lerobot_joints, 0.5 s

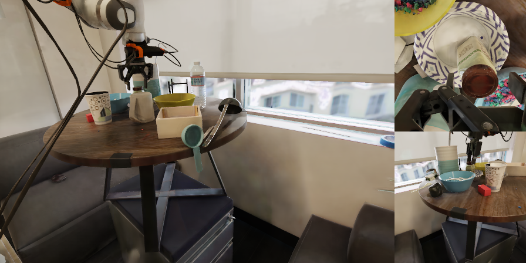R joints 2 12 6 -98 9 115 -64, 633 126 105, 5 19 -98, -94 34 2, 70. Camera 71 -588 231, 75 55 -36, 57 -82 -5
{"j1.pos": 2.5, "j2.pos": 12.4, "j3.pos": 5.9, "j4.pos": -98.2, "j5.pos": 9.4, "j6.pos": 114.6, "j7.pos": -64.5, "grip.pos": 80}

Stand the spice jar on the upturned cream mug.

{"j1.pos": 2.6, "j2.pos": 12.6, "j3.pos": 6.0, "j4.pos": -99.4, "j5.pos": 9.3, "j6.pos": 117.3, "j7.pos": -64.4, "grip.pos": 79}
